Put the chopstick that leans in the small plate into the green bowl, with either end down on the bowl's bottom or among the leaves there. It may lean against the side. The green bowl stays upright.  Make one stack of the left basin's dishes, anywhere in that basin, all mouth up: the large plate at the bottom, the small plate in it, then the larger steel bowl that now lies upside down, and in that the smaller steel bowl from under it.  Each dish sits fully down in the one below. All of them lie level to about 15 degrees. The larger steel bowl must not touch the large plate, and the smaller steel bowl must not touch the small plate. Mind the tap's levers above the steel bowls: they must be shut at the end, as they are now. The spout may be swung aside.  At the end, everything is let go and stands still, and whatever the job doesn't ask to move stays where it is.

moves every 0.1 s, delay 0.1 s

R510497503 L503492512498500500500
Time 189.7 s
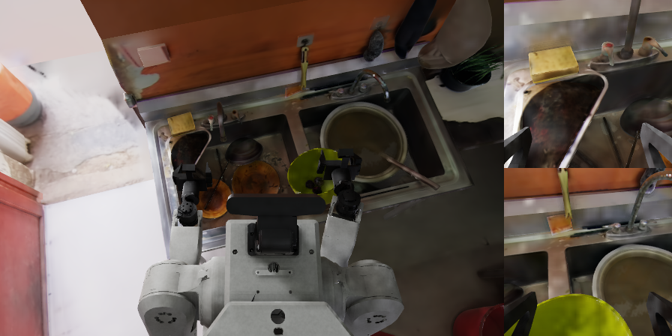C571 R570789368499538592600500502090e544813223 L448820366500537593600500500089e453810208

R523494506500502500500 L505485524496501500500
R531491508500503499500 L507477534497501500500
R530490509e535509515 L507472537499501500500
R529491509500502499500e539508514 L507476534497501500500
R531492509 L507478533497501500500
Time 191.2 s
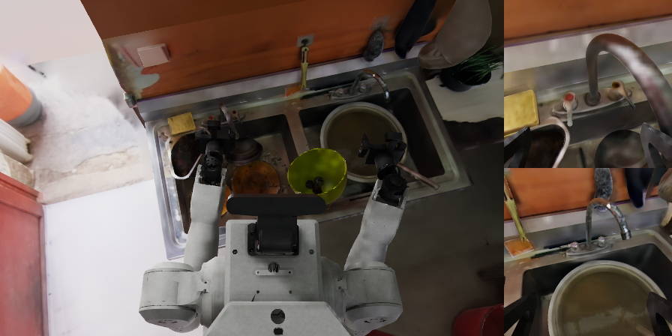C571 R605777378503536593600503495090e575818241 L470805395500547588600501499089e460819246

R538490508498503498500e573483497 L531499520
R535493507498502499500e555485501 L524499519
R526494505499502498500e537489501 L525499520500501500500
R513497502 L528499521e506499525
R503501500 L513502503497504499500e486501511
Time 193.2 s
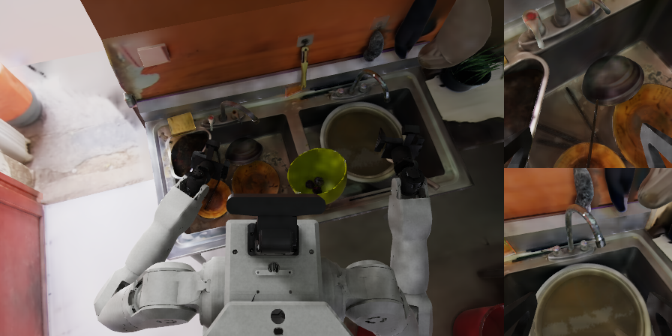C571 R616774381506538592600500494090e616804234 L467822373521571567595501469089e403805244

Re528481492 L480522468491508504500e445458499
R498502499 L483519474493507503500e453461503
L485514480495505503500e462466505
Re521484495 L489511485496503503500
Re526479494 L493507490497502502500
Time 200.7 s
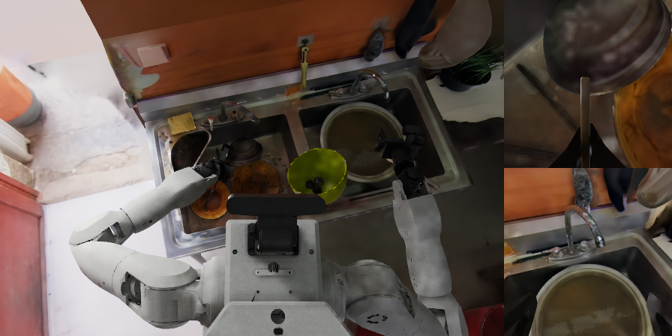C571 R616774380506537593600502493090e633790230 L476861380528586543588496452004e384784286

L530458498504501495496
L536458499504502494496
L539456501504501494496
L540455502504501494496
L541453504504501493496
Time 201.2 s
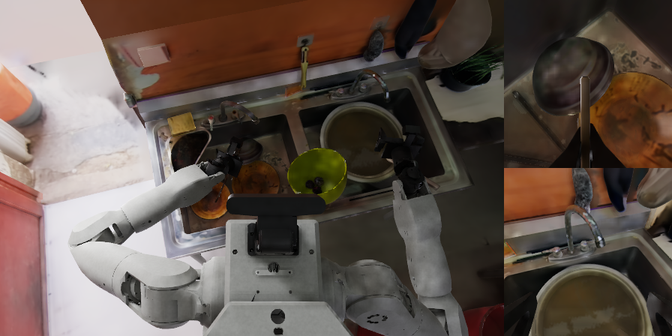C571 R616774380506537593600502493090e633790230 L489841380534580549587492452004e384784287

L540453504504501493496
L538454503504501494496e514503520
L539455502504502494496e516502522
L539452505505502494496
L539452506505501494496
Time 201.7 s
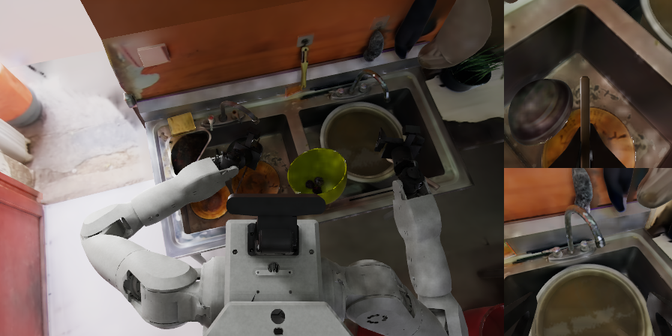C571 R616774380506537593600502493090e633790230 L506819382542573554586487450004e392787295

L541452503504501493496
L541453501504502493496
L540454502505502494496e526501525
L540455503505501494496e528500528
L541454504505501494496
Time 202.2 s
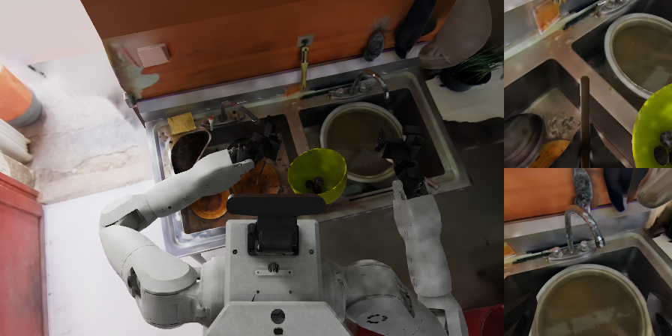C571 R616774380506537593600502493090e633790230 L524798384549564559584483449004e404790305

L546457502504501494496
L549460501503501495496
L547471501503500495496
L543481503503499494496e536502517
L529492502502499496496e522500510
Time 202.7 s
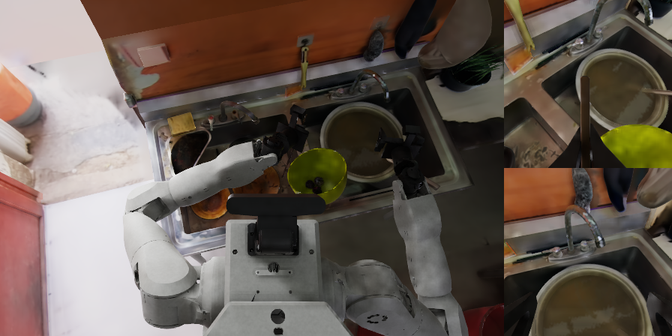C571 R616774380506537593600502493090e633790230 L545779386555555563582479447005e421791316

L523509504502498496496
L521519509503496495496
L519523506502497495496
L521528500500499495496e519520482
L520528504501497494496e521522478
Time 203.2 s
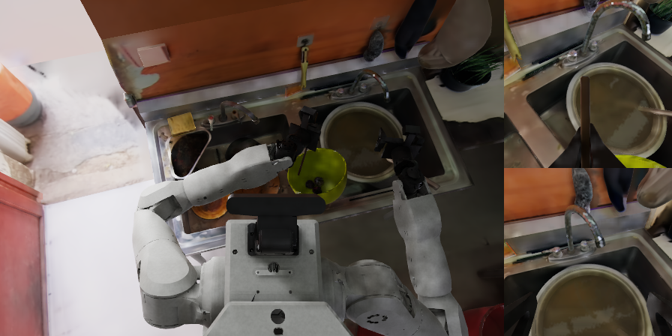C571 R616774380506537593600502493090e633790230 L555786390555549568583475450004e429794316

L522532504501496493496
L519536500500497494496
L514529499501498496496
L510522500501498497496e513513483
L509516500501499497496e513513483
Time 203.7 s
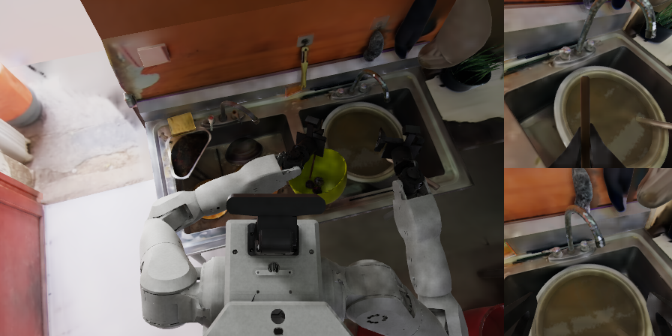C571 R616774380506537593600502493090e633790230 L563800392555542572583469454004e436801308

L507509498
L505510493
L501508493
L501507494
L500507494e503507489
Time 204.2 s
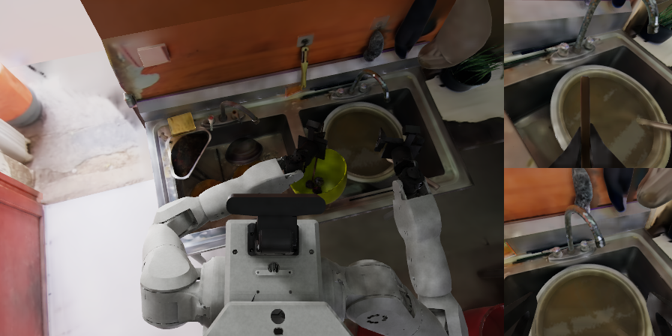C571 R616774380506537593600502493090e633790230 L565804391556540573583468454004e439804304

L500508493e503508487
L500510493
L502508493
L502504496
L501501497
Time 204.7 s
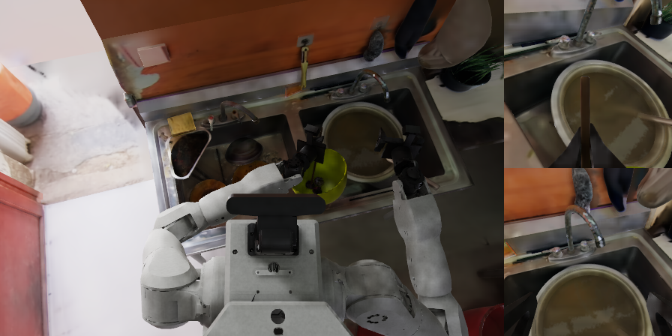C571 R616774380506537593600502493090e633790230 L564808389555540573583468455004e439807300

L501500498
L501501498
L501501499
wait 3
L501500499500499499528
L501500499500499499528
L501500499500500500522
hold
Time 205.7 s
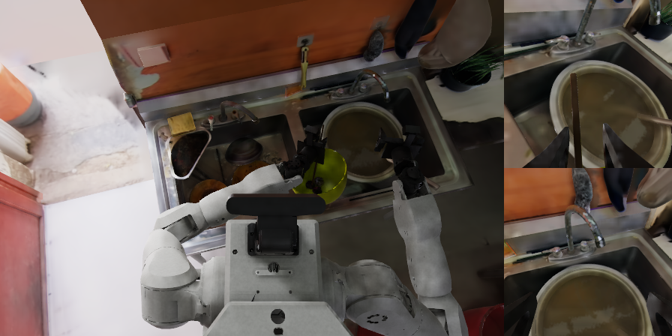C571 R616774380506537593600502493090e633790230 L565808388556540573583467455029e439807300

L499499501
L499500501
hold
L488488486
L476478471
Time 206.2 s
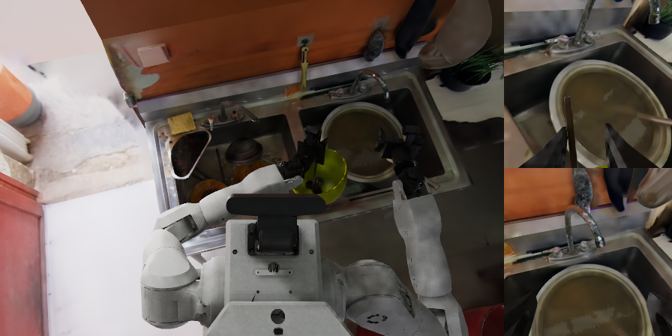C571 R616774380506537593600502493090e633790230 L565807387556539573583467455031e438807299

L470481469498504502500
L465498479497507505500e468501481
L463511493496510509500e465495490
L464517498495512510500
L468522497494515511500
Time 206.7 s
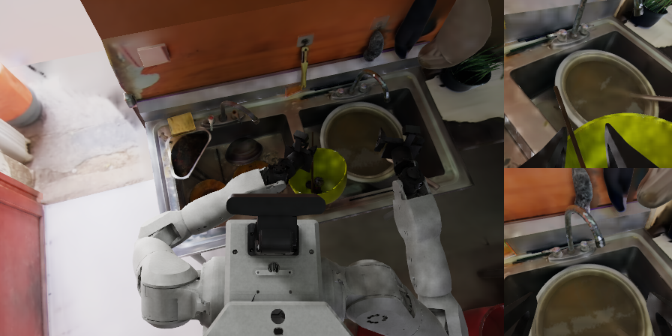C571 R616774380506537593600502493090e633790230 L552802376562546564579470446031e426806294

L464516505497514511500
L463515507497514511500
L464516506496514511500
L464518505496514511500
L464518505496515511500e462457527
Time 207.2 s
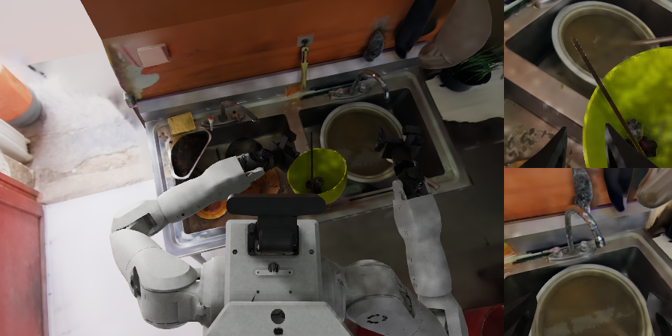C571 R616774380506537593600502493090e633790230 L539810375567561541565477428031e408794301

L463516506496514511500e463453529
L461515508496516512500e466449531
L457514510496516513500e469448529
L454515512496517513500e473448528
L454517510496517514500e477448527
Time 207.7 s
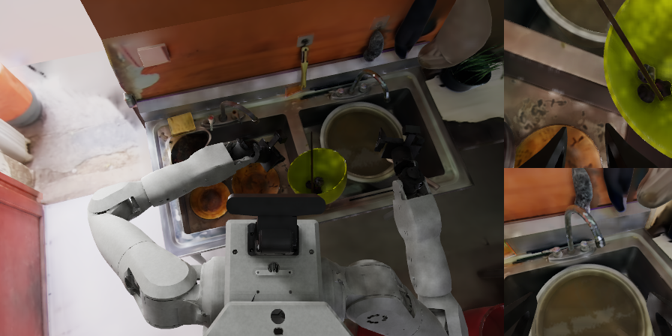C571 R616774380506537593600502493090e633790230 L526819373565574519549479415031e395778311

L453519510496518514500e482448527
L453521509495518514500e486450526
L452524509495518514500e491454525
L462517510497513511500e494464519
L464518509498512510500e497471516
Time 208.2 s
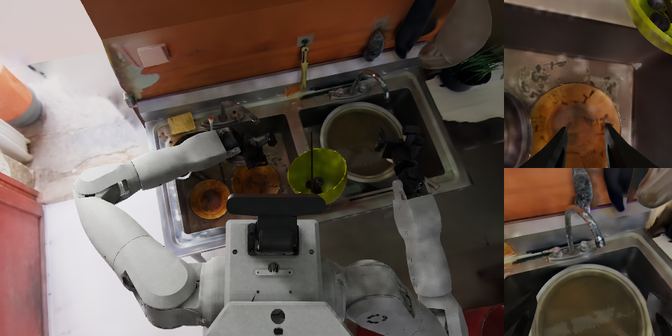C571 R616774380506537593600502493090e633790230 L512829372553585497529478407031e390761321

L468518509498512509500
L479513507499508506500
L480516505498509506500
L480519502497512506500
L484517500498510506500e506507502
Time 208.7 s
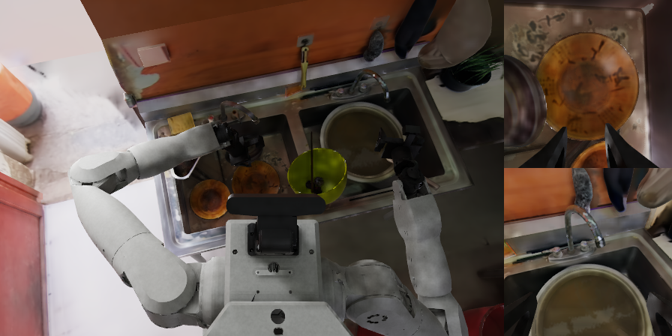C571 R616774380506537593600502493090e633790230 L497840373539590483514476404031e389752326

L483516504499509506500e506513498
L478522499497510507500
L478526493496509507500
L481522497496509506500e508510500
L480519503497512506500e510513500
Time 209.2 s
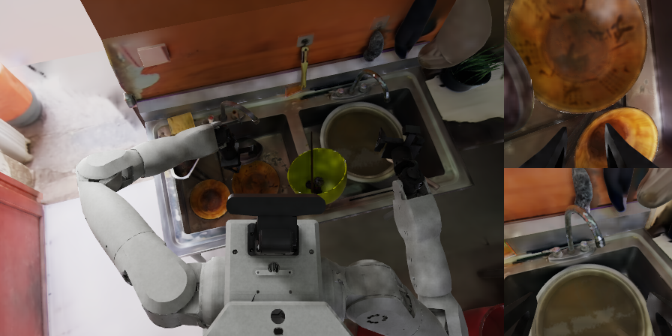C571 R616774380506537593600502493090e633790230 L486850371523593472500471404031e393754328

L486517501498509505500
L482524496497509507500
L478527494495512508500e511514500
L485518498497510506500e509518496
L489518500499508504500
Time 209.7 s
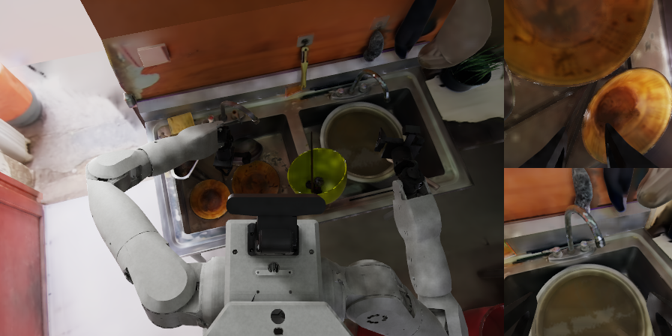C571 R616774380506537593600502493090e633790230 L476860372506593465485466407031e398758329

L486523494497509506500
L487521496497510506500
L496510501499506503500e508518493
L497506502499505502500e505522489
L495510499499504502500
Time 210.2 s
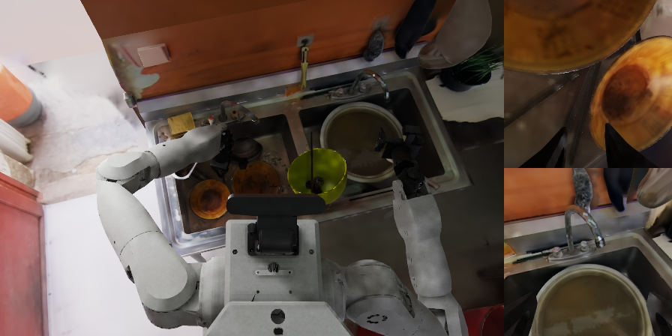C571 R616774380506537593600502493090e633790230 L471866373494593463475463411031e402764329

L491517489497504504500
L494514492498504503500
L498507499499504502500e505515492
L499504502500503502500e505517491
L498508498499502501500
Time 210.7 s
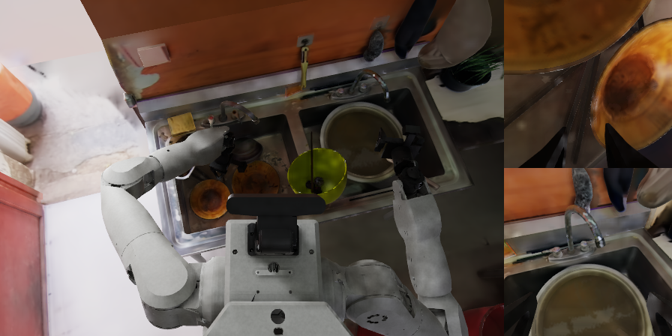C571 R616774380506537593600502493090e633790230 L468871372487592463471460413031e405769327

L495513491497504502500
L496508495499503502500
hold
hold
L500498502
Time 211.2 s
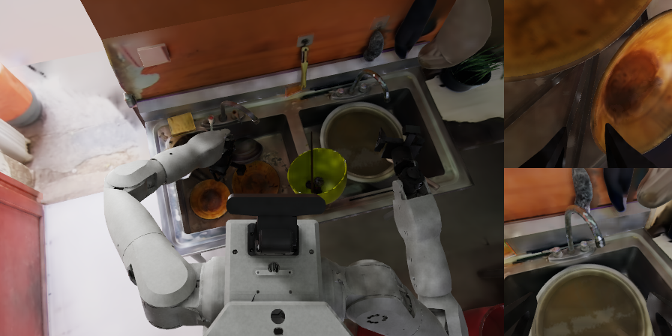C571 R616774380506537593600502493090e633790230 L466875370483591461469458415031e406772325

L500499501
Le500503497
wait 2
L499502497
L500501498
hold
